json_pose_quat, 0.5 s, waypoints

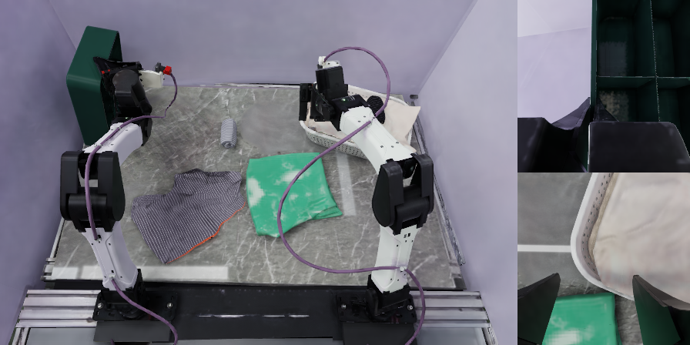R 524 -175 164, 74 1 -68, 2 -100 1, 79. L 560 419 306, 87 49 5, -3 17 -99, 3. Camera -147 22 964, 50 -2 -87, 0 -100 3
{"right": {"position": [0.524, -0.175, 0.164], "rotation": [0.002, 0.915, 0.012, 0.403], "gripper": 0.079}, "left": {"position": [0.560, 0.419, 0.306], "rotation": [0.655, -0.564, 0.393, -0.313], "gripper": 0.003}}

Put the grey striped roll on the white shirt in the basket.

{"right": {"position": [0.502, 0.025, 0.124], "rotation": [0.000, 0.872, 0.011, 0.489], "gripper": 0.084}, "left": {"rotation": [0.654, -0.565, 0.393, -0.313], "gripper": 0.000}}
